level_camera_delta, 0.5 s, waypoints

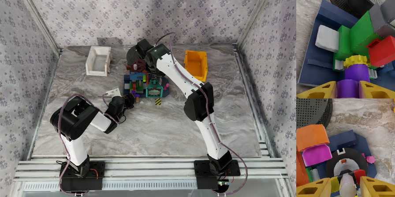R 37 784 604, 14 89 44, 96 -1 -29, 27. L -118 898 527, 27 40 87, 83 -56 0, 18. Camera 947, -1 87 49, 100 1 0

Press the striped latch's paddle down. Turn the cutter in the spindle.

R500500500500500500501 L501501500500501500512
